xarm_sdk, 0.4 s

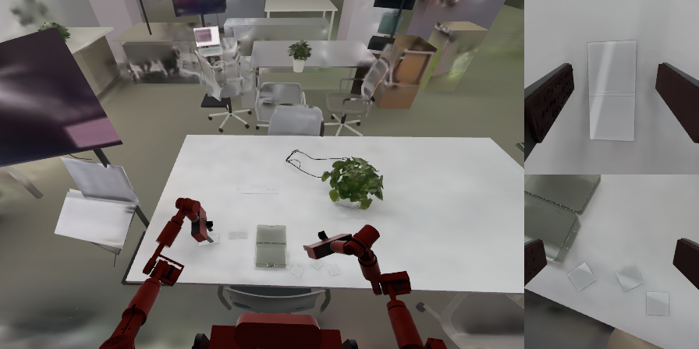R 456 -185 218, 51 21 -83, 38 -93 -1, 94. L 584 321 53, 7 -25 -97, -97 -22 -1, 61. Camera -63 16 1156, 71 3 -71, 3 -100 -1
right.set_servo_cartesian([456.3, -184.9, 218.3, -179.5, -33.4, 21.9])
right.set_gripper_position(850)
left.set_servo_cartesian([584.0, 320.9, 53.2, -179.5, -15.2, -77.2])
left.set_gripper_position(549)

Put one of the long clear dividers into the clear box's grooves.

right.set_servo_cartesian([456.6, -183.4, 218.3, -179.0, -33.4, 21.1])
right.set_gripper_position(489)
left.set_servo_cartesian([585.0, 321.5, 46.0, -179.6, -15.2, -77.0])
